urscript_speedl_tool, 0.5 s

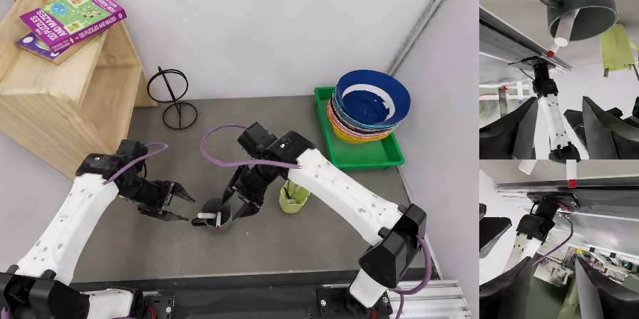R -33 618 201, -54 81 -21, 78 39 -49, 41. L -149 645 212, 53 85 -5, 30 -13 94, 42. Camera 834, -1 87 49, 100 1 0

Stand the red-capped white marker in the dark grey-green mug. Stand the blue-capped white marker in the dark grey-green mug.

speedl(in_tool([0.000, 0.001, 0.001, 0.00, 0.00, 0.00]), a=5) # right
rq_move(131) # right
speedl(in_tool([0.000, 0.000, 0.000, 0.00, 0.00, 0.00]), a=5) # left
rq_move(129) # left
